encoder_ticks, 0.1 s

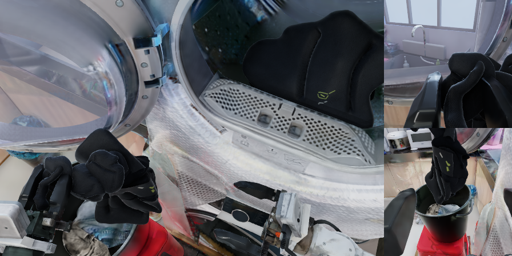R joints 6 -32 1 -58 53 42 13, 219 -18 -80, 56 83 -4, 82 -56 -9, 78. L joints 8 62 48 -33 -80 42 -4, 294 244 -1, 96 -29 4, -29 -96 1, 34. Camera 82 71 404, 53 -9 -84, -17 -98 0
2115,1684,2055,1387,2655,2529,2194,78,2142,2754,2590,1676,1141,2525,2005,34

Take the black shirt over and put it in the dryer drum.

2055,1682,2079,1375,2660,2483,2149,78,2085,2796,2553,1746,1123,2504,1884,0
